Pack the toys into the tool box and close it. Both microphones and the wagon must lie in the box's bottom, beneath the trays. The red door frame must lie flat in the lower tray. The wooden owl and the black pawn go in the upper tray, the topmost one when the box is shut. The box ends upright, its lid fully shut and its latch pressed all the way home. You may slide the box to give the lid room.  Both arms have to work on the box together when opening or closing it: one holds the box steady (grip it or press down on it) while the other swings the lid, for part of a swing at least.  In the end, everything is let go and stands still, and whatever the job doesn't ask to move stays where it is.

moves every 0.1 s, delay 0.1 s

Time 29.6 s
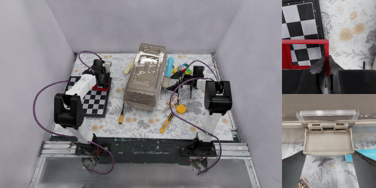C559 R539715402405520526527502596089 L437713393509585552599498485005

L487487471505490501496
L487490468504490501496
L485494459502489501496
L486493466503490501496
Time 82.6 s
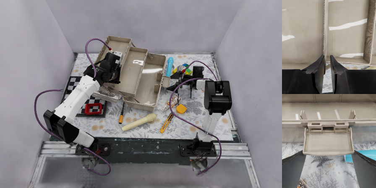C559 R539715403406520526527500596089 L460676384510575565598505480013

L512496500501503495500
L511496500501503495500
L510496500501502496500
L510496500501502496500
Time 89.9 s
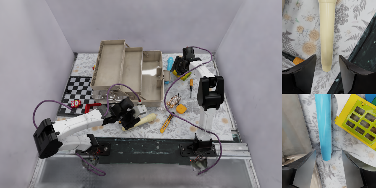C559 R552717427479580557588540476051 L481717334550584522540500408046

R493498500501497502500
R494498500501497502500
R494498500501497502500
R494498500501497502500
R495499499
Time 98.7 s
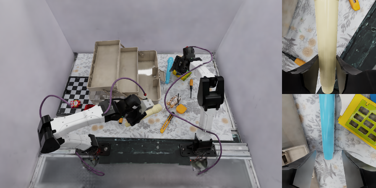C559 R551716427476579557588542479051 L492696333551581528551498414032

L510474538498464504490
L510481544499467504490
L509485547500469503490
L506488545501473502490
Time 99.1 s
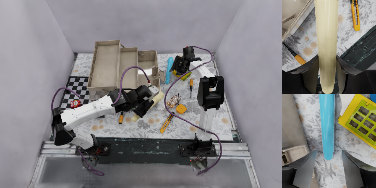C559 R551716427476579557588542479051 L499689344539584538574497432032

L505492545502474502490
L505494546502475501490
L505495546503476501490
L504499548503476501490
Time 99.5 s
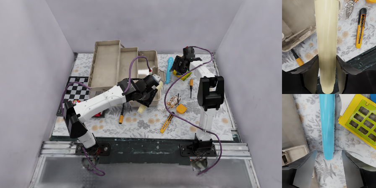C559 R551716427476579557588542479051 L504687356529584545586497449032

L502502548503476502490
L501504546502477502490
L499508547502476502490
L496512546502477502490
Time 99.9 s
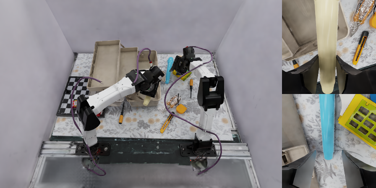C559 R551716427476579557588542479051 L508688369520585549594497467032

L495513544503477502490
L493509533503482502490
L493507529504484502490
L493504525504486502490
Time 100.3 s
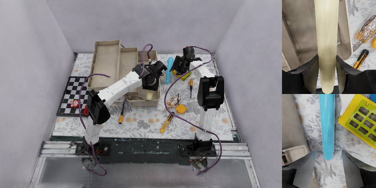C559 R551716427476579557588542479051 L509693379511586550598498482032

L494503526504487502490
L493504525504487502490
L491505521503489503490
L490504518503490503490
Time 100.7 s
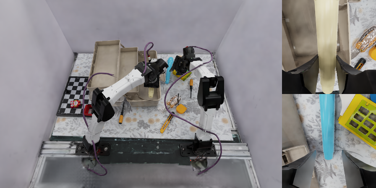C559 R551716427476579557588542479051 L510695384508585552599497490032

L491502517503491503490
L491502517503491502490
L491502517503491503490
L491503515503492503490
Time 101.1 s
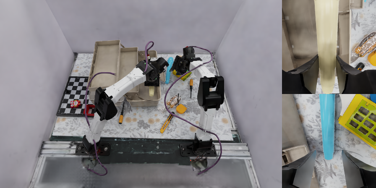C559 R551716427476579557588542479051 L510696387506585552600497495032

L491501513503493503490
L490500509503494503490
L490499508504495503490
L490498508504495503490
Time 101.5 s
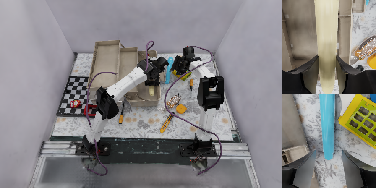C559 R551716427476579557588542479051 L511697388504586551600497497032

L491498508504495503490
L492499507503496503490
L494499505502497502490
L496500503
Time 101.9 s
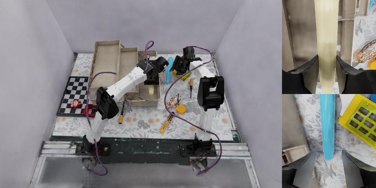C559 R551716427476579557588542479051 L509696390501584554600499500032

hold
hold
hold
hold
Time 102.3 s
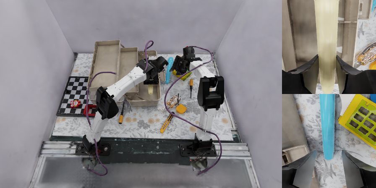C559 R551716427476579557588542479051 L508696390500584555600500501032

L498514504499500508490
L495527508499500516490
L489539508499500524490
L482546502498500529490
L474543497497501531490
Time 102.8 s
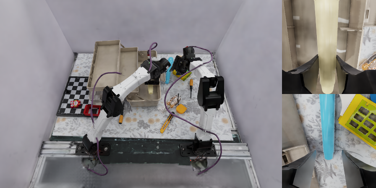C559 R551716427476579557588542479051 L506707395485583554599515505032

L473535495499502529490
L474528494500503526490
L475524493500503522490
L480520493499503518490
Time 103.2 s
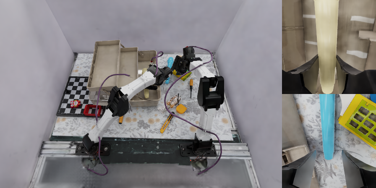C559 R551716427476579557588542479051 L500717394467578553593537505032

L483520494499503514490
L487518495500503510490
L488518494499503509490
L492510495500503506490
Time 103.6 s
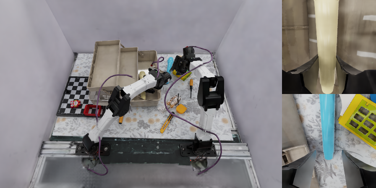C559 R551716427476579557588542479051 L495725393458575552588547504032

L495502497502503503490
L494501497502502502490
L493500496501502502490
L494495497
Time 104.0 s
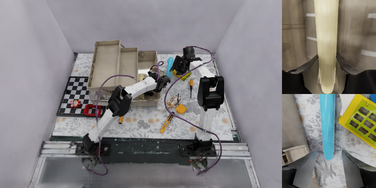C559 R551716427476579557588542479051 L494728393457573553587549504032

L495498495
L495498495
L495498495
L496498495499502502490
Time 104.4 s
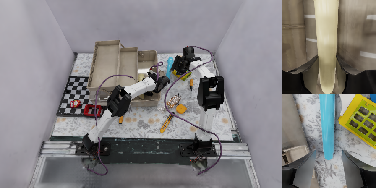C559 R551716427476579557588542479051 L494728393458573554588547504032

L495498495499502502490
L495498494499502502490
L495498494499502502490
L496498495499502502490
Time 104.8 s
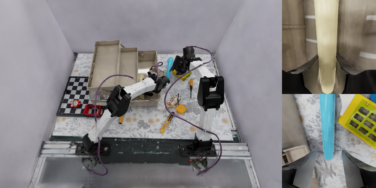C559 R551716427476579557588542479051 L494728393459573555588547504032

L497498495498502502490
L498498496
L499498497
L499498498
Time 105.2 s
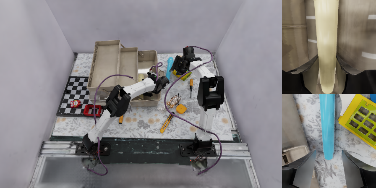C559 R551716427476579557588542479051 L493728392458573555587549502032

L500498498
L499498498
L500498498
L500498499
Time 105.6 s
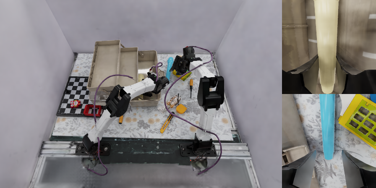C559 R551716427476579557588542479051 L492728392458573554587549502032

L501498499
L501498500
L501498500
L502498501
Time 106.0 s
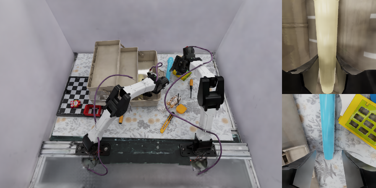C559 R551716427476579557588542479051 L492728392457573554587550501032

L502498501
L502498501
L502499501501500499514
L502499501501500499513
L502499501501500499512
L502501502
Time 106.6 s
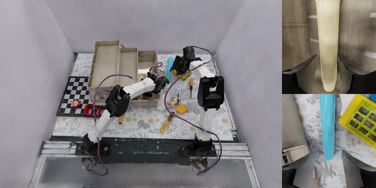C559 R551716427476579557588542479051 L492727392458573554587549501044

L501503502
L501503501
L502503501
L502503500
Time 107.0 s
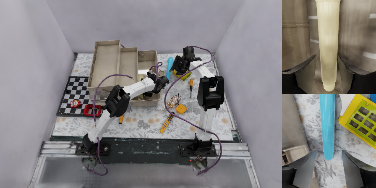C559 R551716427476579557588542479051 L492727392458573554587549502044

L501502500
L506493500
L511483500
L520469500500499494500
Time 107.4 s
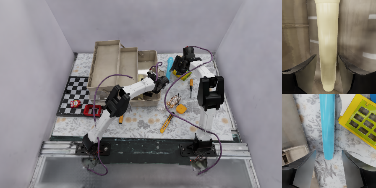C559 R551716427476579557588542479051 L494724393459573555588547502044

L524464497499499490500
L522469492496500486500
L521473491495500483500
L517473491495501479500
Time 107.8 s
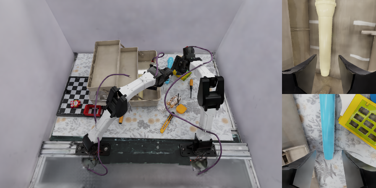C559 R551716427476579557588542479051 L502711394471577557594533503044

L516465493497500475500
L510452493500500472500
L504445495502499471500
L490444488503497478500
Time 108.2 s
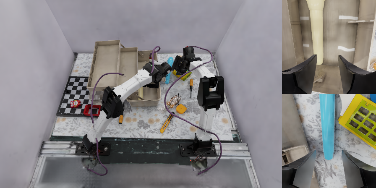C559 R551716427476579557588542479051 L504699390490583555599512501044

L483445482503496484500
L475449473503495490500
L468454467502494494500
L462468465500494497500
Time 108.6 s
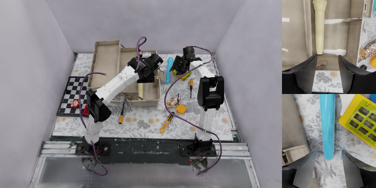C559 R551716427476579557588542479051 L498680384500580559600496505044

L461479467499494499500
L462489472499495501500
L463497475499495502500
L462502477499495503500
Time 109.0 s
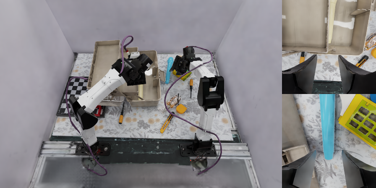C559 R551716427476579557588542479051 L486673374501580560599493508044

L459503477499494503500
L470502487500495502500
L468504488500494502500
L466508487500494503500
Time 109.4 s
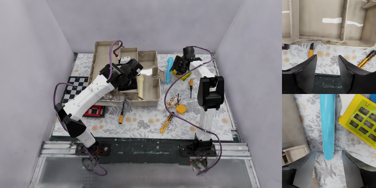C559 R551716427476579557588542479051 L476672367499580559599493511044

L460513483499494504500
L467507488501495503500
L468505488501495502500
L467507488501495503500
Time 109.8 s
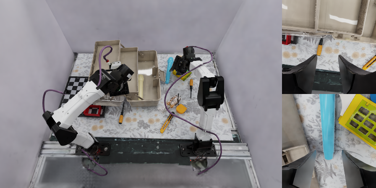C559 R551716427476579557588542479051 L465673360497581559599494515044

L461512484499495504500
L468510488500496504500
L467508487500496504500
L466510485499497505500
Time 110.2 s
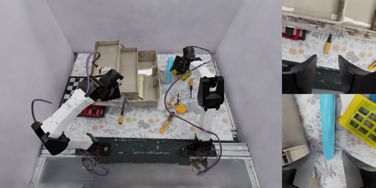C559 R551716427476579557588542479051 L455675355495580560598492519044

L460513482497497506500
L466511485497497506500
L465510486497498506500
L464513487496499506500
